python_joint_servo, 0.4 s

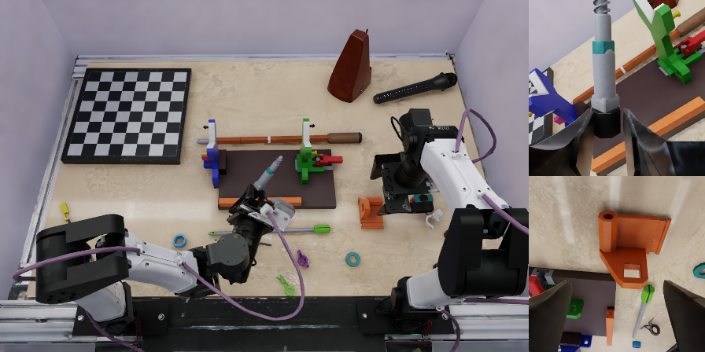R joints 0 84 59 -61 0 86, 255 -271 86, 7 -1 -100, -100 -5 -7, 86. L joints -77 92 28 64 -59 28, 230 11 157, 95 -30 0, -27 -84 -47, 25. Camera -165 -13 957, 48 1 -88, 0 -100 -1
right.servo_j([-0.006, 1.459, 1.023, -1.056, 0.005, 1.508])
right.gripper.move(0.086)
left.servo_j([-1.340, 1.601, 0.489, 1.120, -1.025, 0.496])
left.gripper.move(0.025)

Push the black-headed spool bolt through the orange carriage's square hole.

right.servo_j([-0.020, 1.477, 0.975, -1.061, 0.002, 1.566])
right.gripper.move(0.087)
left.servo_j([-1.342, 1.596, 0.489, 1.120, -1.027, 0.496])
left.gripper.move(0.013)
